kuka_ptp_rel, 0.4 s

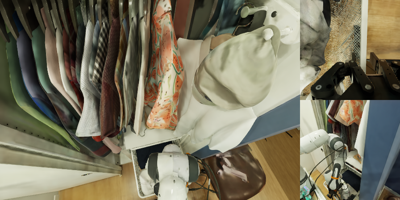R joints -15 71 -6 -126 -141 162 32, 170 -124 -275, -14 -28 -95, -98 -7 17, 36. Camera 298 13 1036, 47 -10 -88, -20 -98 1

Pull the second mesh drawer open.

PTP_REL {A1 0.06, A2 -0.06, A3 0.00, A4 -0.01, A5 0.27, A6 -0.01, A7 -0.45}
